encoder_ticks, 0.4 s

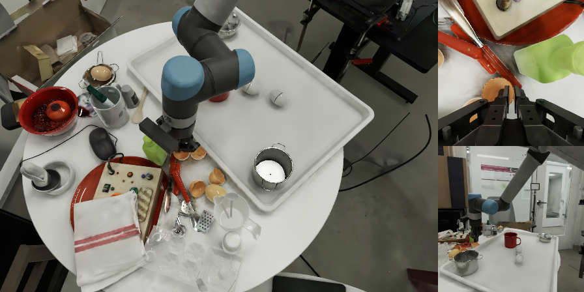R joints -191 -36 85 -147 -95 -22, 746 -37 44, 12 -12 -99, 16 -98 14, 7. Camera 894 308 739, -30 -35 -89, -75 67 -1
-130,1637,3009,376,963,1800,7

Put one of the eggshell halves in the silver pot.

-112,1544,3041,454,967,1819,0
